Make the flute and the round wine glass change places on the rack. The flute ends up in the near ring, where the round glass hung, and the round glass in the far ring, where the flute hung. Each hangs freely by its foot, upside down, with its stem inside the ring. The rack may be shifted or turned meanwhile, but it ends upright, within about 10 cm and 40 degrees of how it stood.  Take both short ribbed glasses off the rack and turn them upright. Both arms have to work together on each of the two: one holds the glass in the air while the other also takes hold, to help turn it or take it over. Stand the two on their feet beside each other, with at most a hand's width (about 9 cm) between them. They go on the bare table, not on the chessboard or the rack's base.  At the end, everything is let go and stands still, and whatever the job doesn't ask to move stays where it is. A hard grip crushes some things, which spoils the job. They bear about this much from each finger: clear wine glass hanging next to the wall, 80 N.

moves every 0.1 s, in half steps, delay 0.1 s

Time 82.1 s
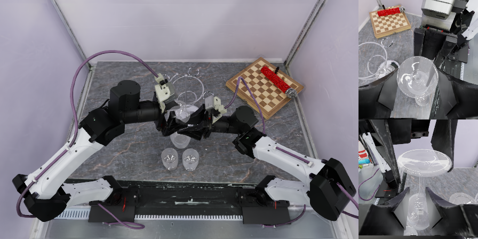C561 R493662336401486505505500600033 L499649338591530527530497404070

R491502513
R494502508
R495502506
R495502506
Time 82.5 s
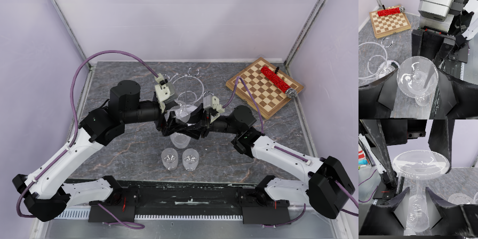C561 R492662337401486506506500600033 L499649339591530527530498404070

R495502506
R495502504500500500472
R497500503500500500472
R500498500500500500482
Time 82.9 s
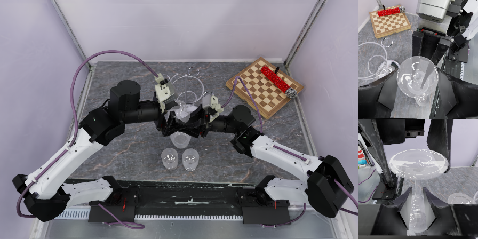C561 R492663338401487507507501600015 L499649338591531527529497404070

R499496498500500500491
R499496498500500500491
R499496498500500500491
hold
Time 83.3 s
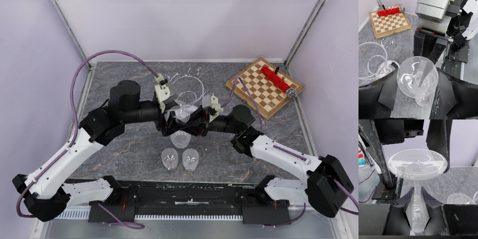C561 R492663338401487507507500600015 L499649338591530527529498404070

hold
hold
hold
hold
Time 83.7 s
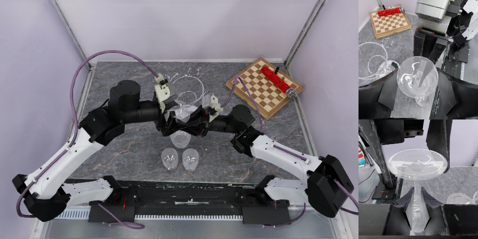C561 R492663338401487507507500600015 L499649339591530527530498404070

hold
L502502499500500500520
L502502499500500500520
L500502500500500500517
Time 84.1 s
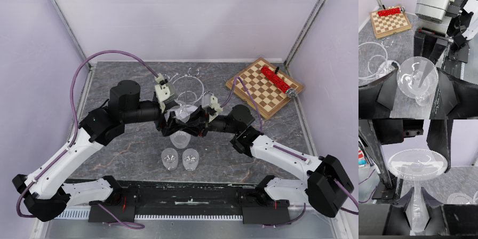C561 R491663337401488507506501600015 L499649339591530528530498405088

R505494503 L499504498
R506492505 L499506498
R506492505 L499506498
R505494503 L499506498
R502492499 L499506498
R502494501 L499506498
R502494501 L488502493
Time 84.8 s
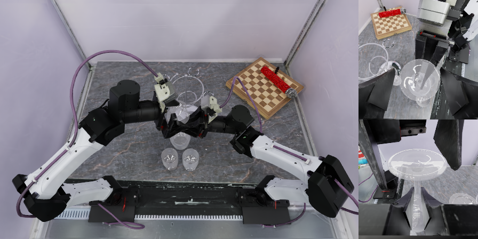C561 R491663337401488506506501600015 L499649339591530528530498405089

R502496501 L476498491
L444490482499498502500
L416482471
R517500507502504501490 L384486475502486499500
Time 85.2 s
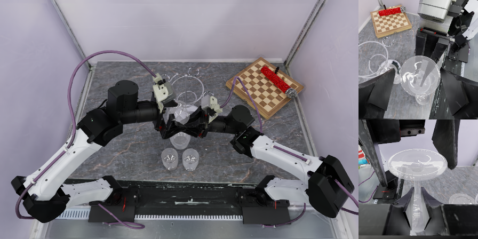C561 R491663337401487506506501600015 L494648338590531530532498405089

R533504511502506501490 L371494475502476499500
R573510521500516500490 L369522482502462499500
R606522526498522499490 L370554494498452501500
R631536531494526495490 L401570503493458504500
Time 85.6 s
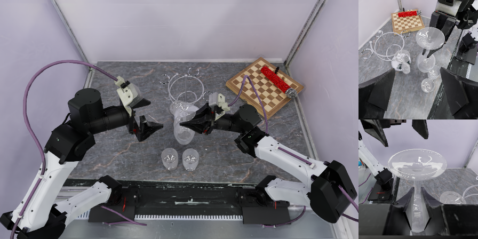C561 R501660341403483516516496599015 L473644336584523550551503414089

R638542533490526495490 L428562510490466503500
R634552534486524494490 L466542506490484503500
R629558534482522495490 L488540508487494504500
R612560539482516497490 L498530501489500504500
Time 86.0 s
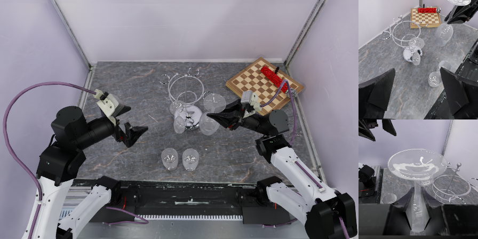C561 R526661350409482536538494592015 L463648337575522562563503423089

R595556544485510498490 L502526499490502503500
R566554559485504498490 L502526499490502503500
R549556571487500500490 L502526499490502503500
R519558590487494500490 L502524499490502503500
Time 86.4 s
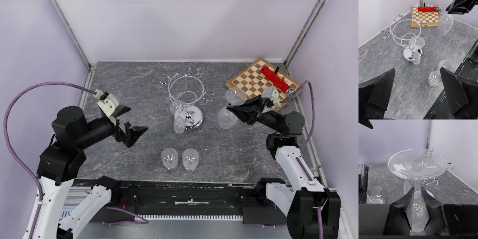C561 R541667360412484546547498588015 L463649337575523562563502423089

R502548604494494502490 L500518500492502502500
R480534619502490499490 L500510500
R466536628504488501490 L501506502
R450542632502486501490
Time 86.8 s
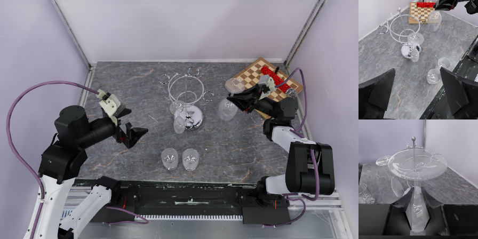C561 R541673379411485543544501590015 L463651337575526561563500422089

R447548635502488499490
R448550637500490500490
R450550639500492500490
R447554635496492501490
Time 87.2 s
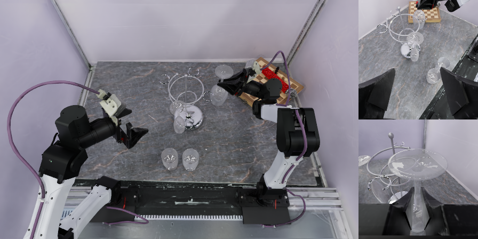C561 R534678401408484536537497593015 L463652337575526560563500422089

R444560630492492500490
R430556601490492501490
R420554575485490500490
R408550541483490499490
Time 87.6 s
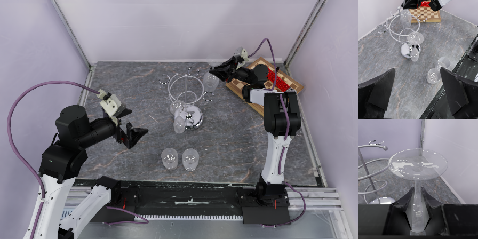C561 R527682419406482530531493595015 L463652337575526560563500422089

R403546525483490499490
R419544516483494499490
R438544515483498499490
R465544515481502500490
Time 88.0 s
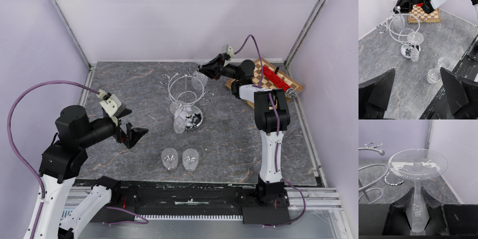C561 R514683420404482523524492597015 L463652337575526560563500422089

R480542517481504500490
R486540515483504499490
R487538512483504499490
R486538510483504499490
